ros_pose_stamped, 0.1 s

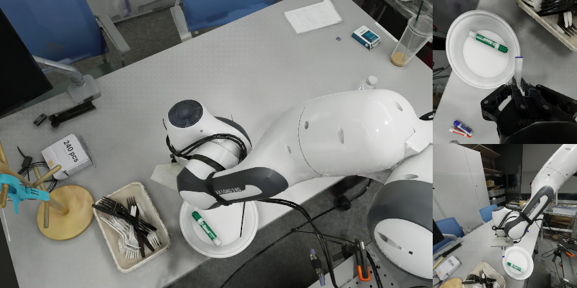R 596 145 73, 0 -1 -100, 85 53 -1, 18. Camera 277 276 934, 40 -24 -89, -53 -85 0
pose: {position: {x: 0.5963, y: 0.1450, z: 0.0732}, orientation: {x: 0.485, y: 0.875, z: -0.004, w: 0.000}}
gripper: {position: 0.0181}

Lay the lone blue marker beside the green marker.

pose: {position: {x: 0.5737, y: 0.1466, z: 0.0783}, orientation: {x: 0.362, y: 0.932, z: 0.002, w: -0.001}}
gripper: {position: 0.0000}
